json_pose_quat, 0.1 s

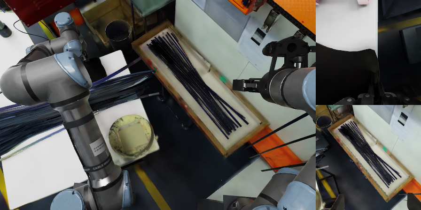R 369 -227 512, 47 3 -88, 3 -100 -2, 88. L 732 487 23, 0 0 -100, 89 46 0, 9. Camera 77 -1 1072, 36 6 -93, 8 -100 -4
{"right": {"position": [0.369, -0.227, 0.512], "rotation": [0.011, -0.970, -0.011, -0.243], "gripper": 0.088}, "left": {"position": [0.732, 0.487, 0.023], "rotation": [0.001, -0.520, -0.854, 0.001], "gripper": 0.009}}

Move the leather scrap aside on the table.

{"left": {"rotation": [0.000, -0.519, -0.855, 0.000], "gripper": 0.035}}
